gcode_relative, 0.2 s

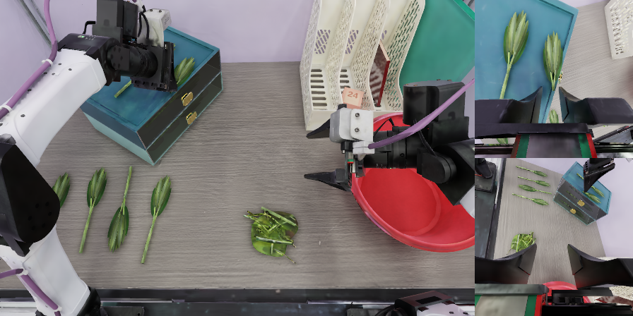R 268 -119 244, 21 90 -37, 94 -9 33, 72. L 497 184 192, 64 -28 -72, -29 -95 11, 34. Camera -7 4 707, 50 2 -86, 1 -100 -2

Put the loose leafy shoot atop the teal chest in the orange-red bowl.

T1 G91 G1 X0.0 Y0.0 Z0.0 A0.0 B0.0 C0.0 S72.2
T2 G91 G1 X-0.1 Y0.1 Z-1.0 A0.0 B0.0 C0.0 S33.8
